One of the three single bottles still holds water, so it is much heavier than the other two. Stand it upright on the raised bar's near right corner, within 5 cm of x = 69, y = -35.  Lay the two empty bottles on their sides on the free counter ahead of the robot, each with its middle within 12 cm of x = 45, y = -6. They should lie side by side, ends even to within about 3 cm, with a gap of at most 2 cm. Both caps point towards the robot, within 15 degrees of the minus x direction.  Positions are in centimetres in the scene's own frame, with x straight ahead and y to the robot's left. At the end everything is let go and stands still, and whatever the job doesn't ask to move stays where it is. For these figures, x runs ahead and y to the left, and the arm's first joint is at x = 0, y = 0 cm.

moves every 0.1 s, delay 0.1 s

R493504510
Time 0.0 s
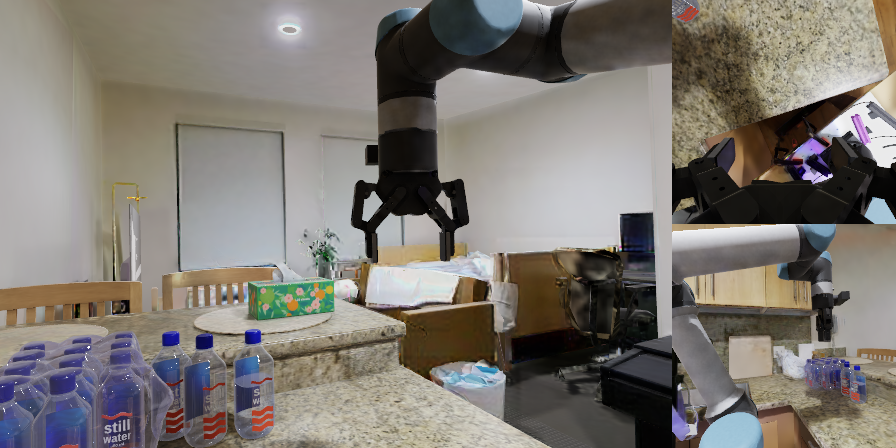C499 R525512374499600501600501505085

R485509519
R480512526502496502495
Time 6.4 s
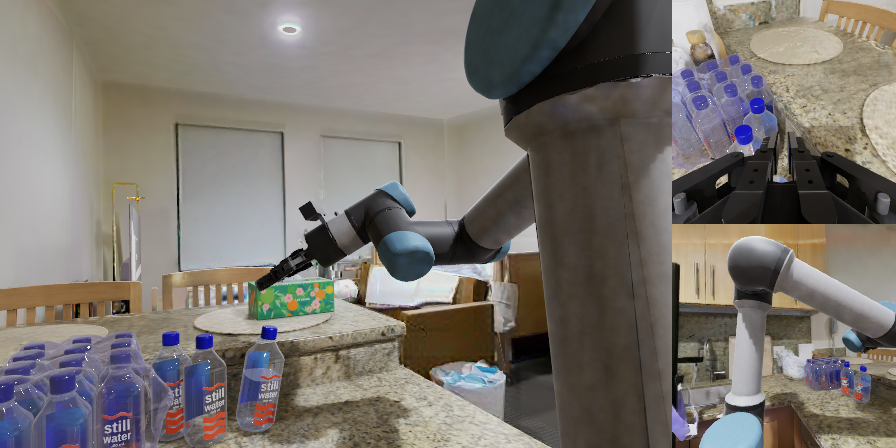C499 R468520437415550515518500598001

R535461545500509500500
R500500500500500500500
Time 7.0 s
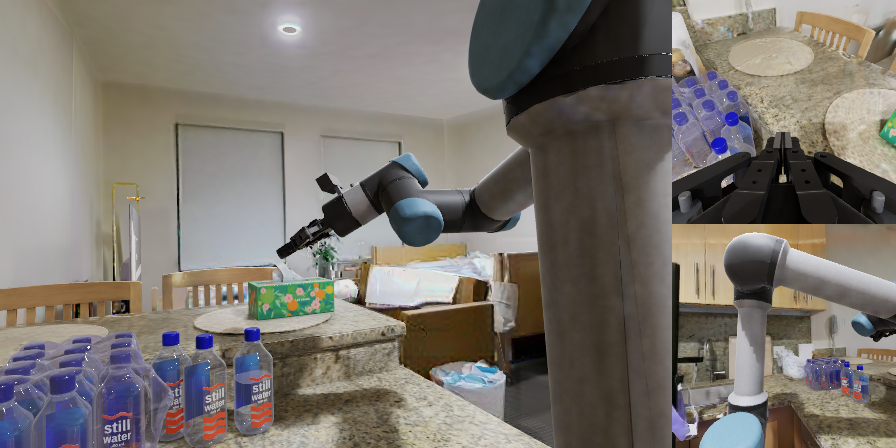C499 R474511445416549521523499597001

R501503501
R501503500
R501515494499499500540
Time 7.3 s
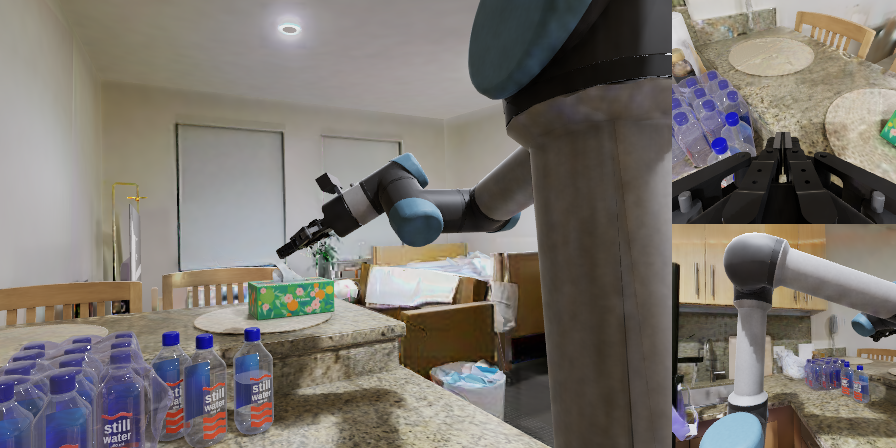C499 R474511445416549521523499597001

R501526486499497500540
R502542476499494500540
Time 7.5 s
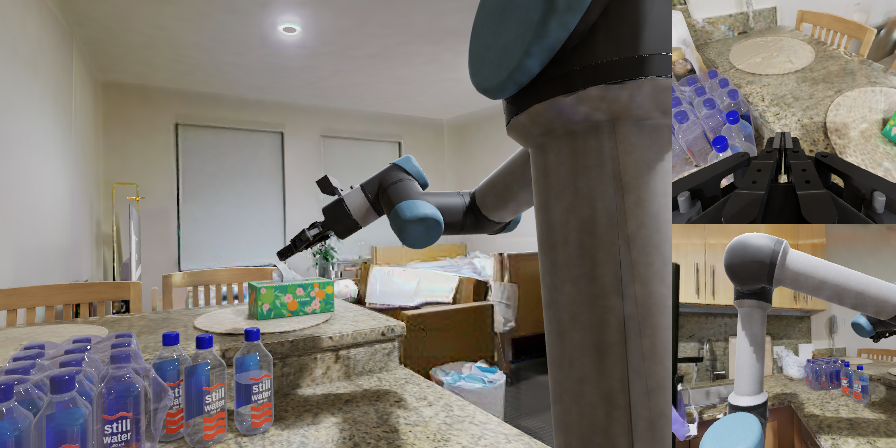C499 R474515443415550519522500598015

R502549470499492500540
R502551469499492500532
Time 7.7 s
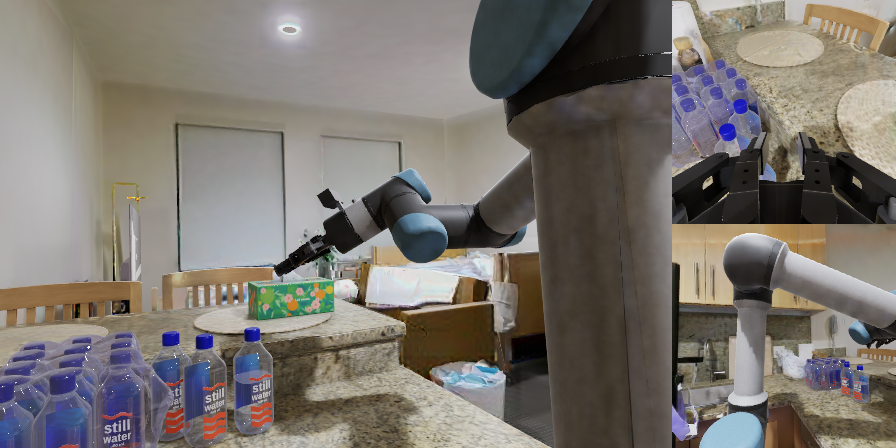C499 R475524438415550515517500599040

R502547471500493500520
R502536478500495500507
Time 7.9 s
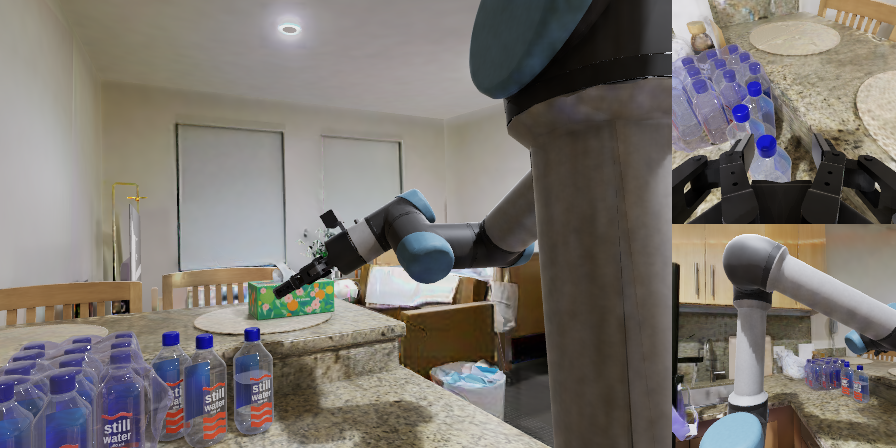C499 R475532432414550511513500599059

R502529483500496500500
R501516492
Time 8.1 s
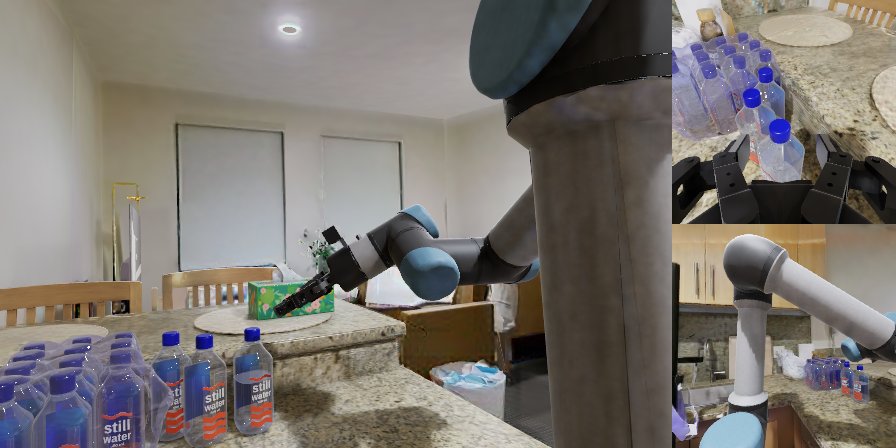C499 R475537429414550508510500600059

R501509496
R500503500
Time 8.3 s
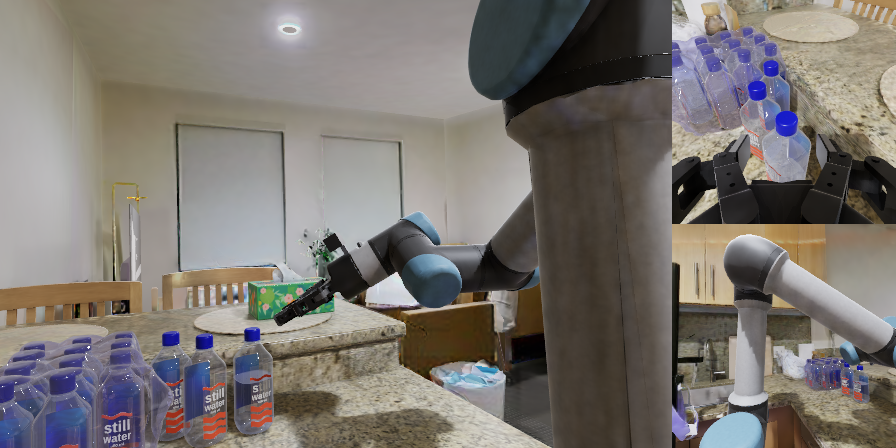C499 R476539428414550508509500600059

R500502499
R500502500
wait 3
